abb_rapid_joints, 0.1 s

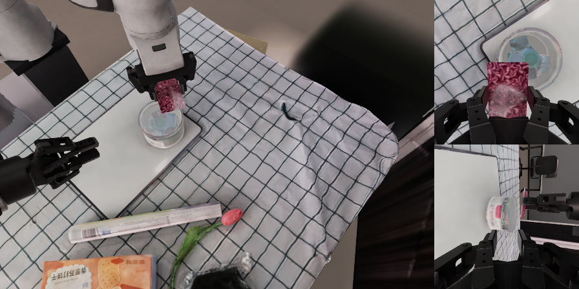R joints 7 29 20 -130 115 129 61, 456 153 105, 17 93 -33, 5 33 94, 30. L joints -7 10 19 -141 -5 150 2, 468 360 102, -1 0 -100, -50 -87 0, 52. Camera 808 142 621, -30 33 -90, 75 67 0
T_ROB_R: MoveAbsJ [7.4,29.4,19.9,-130.0,115.1,128.6,61.2], vmax, fine, tool0;
T_ROB_R: g_MoveTo 29.8;
T_ROB_L: MoveAbsJ [-7.2,9.6,19.4,-141.0,-5.5,149.8,2.0], vmax, fine, tool0;
T_ROB_L: g_MoveTo 52.3;

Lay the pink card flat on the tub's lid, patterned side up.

T_ROB_R: g_MoveTo 29.6;
T_ROB_L: MoveAbsJ [-9.7,10.0,17.5,-139.7,-5.9,149.1,-2.4], vmax, fine, tool0;
T_ROB_L: g_MoveTo 42.4;
